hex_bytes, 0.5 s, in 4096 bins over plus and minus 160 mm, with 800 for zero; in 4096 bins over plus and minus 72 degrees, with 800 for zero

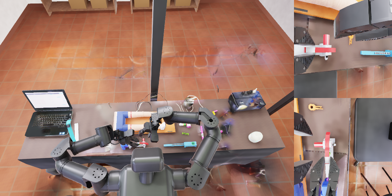R -18 1194 412, -25 97 -7, -97 -25 -5, 54. L -81 1264 375, 57 82 3, 5 0 -100, 19. Camera 1339, 0 84 54, 100 0 0

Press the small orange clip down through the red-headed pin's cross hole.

8008008008008008007E68598005D8800800800C7F
